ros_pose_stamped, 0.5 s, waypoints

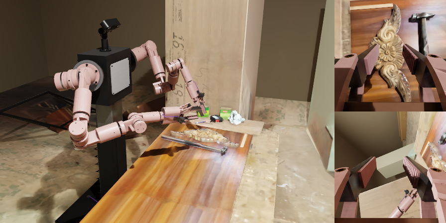R 544 -171 316, 72 69 -6, -30 23 -93, 49. L 496 163 193, 46 -6 -89, -10 -99 2, 43. Camera 930 -1680 888, -32 88 -34, 94 34 0
right_pose: {position: {x: 0.5441, y: -0.1710, z: 0.3156}, orientation: {x: -0.605, y: 0.407, z: -0.145, w: 0.669}}
right_gripper: {position: 0.0491}
left_pose: {position: {x: 0.4964, y: 0.1630, z: 0.1928}, orientation: {x: 0.970, y: -0.047, z: 0.237, w: 0.021}}
left_gripper: {position: 0.0430}

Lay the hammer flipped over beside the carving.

right_pose: {position: {x: 0.5441, y: -0.1709, z: 0.3156}, orientation: {x: -0.606, y: 0.407, z: -0.145, w: 0.669}}
right_gripper: {position: 0.0504}
left_pose: {position: {x: 0.4746, y: 0.2000, z: 0.2034}, orientation: {x: 0.973, y: -0.054, z: 0.221, w: 0.027}}
left_gripper: {position: 0.0446}
